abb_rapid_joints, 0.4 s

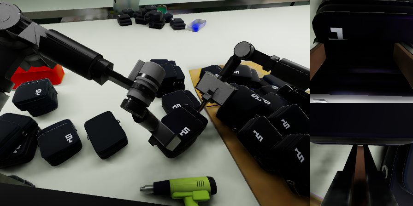R joints -8 78 10 -58 107 90 -93, 582 -145 94, -31 37 -88, 67 74 8, 0. L joints -23 99 14 -101 96 -59 -72, 427 -8 107, 32 -29 -90, 67 74 0, 61. Torso joints 474. Base. Head 6 47. Camera 132 8 612, 68 8 -73, 11 -99 0
T_ROB_R: MoveAbsJ [-8.3,78.1,9.9,-57.5,107.3,89.8,-93.5], vmax, fine, tool0;
T_ROB_R: g_MoveTo 0.0;
T_ROB_L: MoveAbsJ [-22.8,98.7,14.2,-100.8,96.0,-59.3,-72.5], vmax, fine, tool0;
T_ROB_L: g_MoveTo 61.3;
Set_torso [473.9];
Set_base [0.0,0.0,0.0];
Set_head [6.0,47.0];

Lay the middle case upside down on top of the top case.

T_ROB_R: MoveAbsJ [-8.3,78.2,9.9,-58.0,107.2,89.6,-92.9], vmax, fine, tool0;
T_ROB_L: MoveAbsJ [-22.6,98.9,14.3,-100.1,95.8,-59.1,-72.0], vmax, fine, tool0;
T_ROB_L: g_MoveTo 60.9;
